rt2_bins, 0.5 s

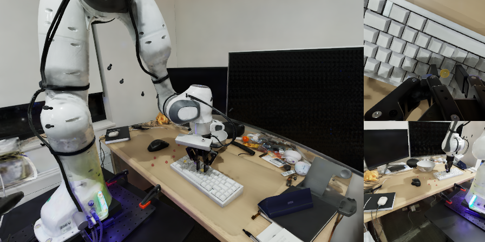R 366 -228 49, 0 0 -100, -8 100 0, 30. Camera -217 -560 503, 76 56 -34, 58 -81 -4

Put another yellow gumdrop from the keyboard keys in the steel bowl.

0 128 128 128 128 128 129 255
